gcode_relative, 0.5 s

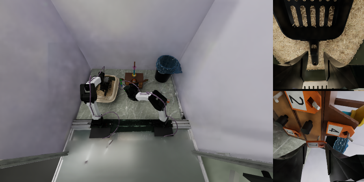R 395 -51 134, 93 -18 -31, 31 -2 95, 46. L 374 317 33, 18 -4 -98, -10 -99 2, 36. Camera -164 2 957, 50 -5 -86, -2 -100 4

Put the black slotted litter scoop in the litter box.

T1 G91 G1 X-0.3 Y0.7 Z1.0 A0.0 B0.0 C0.0 S34.6
T2 G91 G1 X2.3 Y-0.2 Z90.5 A0.0 B-0.9 C-0.5 S36.5
